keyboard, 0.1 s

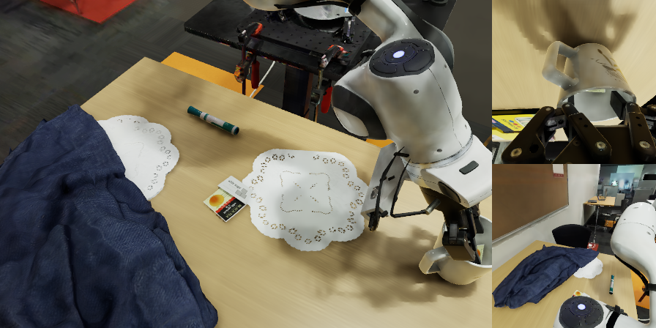R 350 543 303, 52 82 -23, 42 -1 91, 54. Camera 619, 0 76 65, 100 0 0

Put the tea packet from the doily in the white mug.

> a5 r14 w1 x9
